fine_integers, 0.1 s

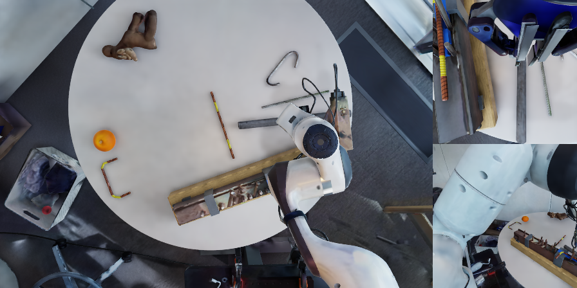R 689 -26 129, 2 -16 -99, 99 15 0, 21. Camera 757 231 1100, -13 1 -99, 1 -100 -1
68919,-2643,12863,19637,22883,-1588,2066

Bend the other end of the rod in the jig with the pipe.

69282,-2722,12371,19598,22807,-1683,2031
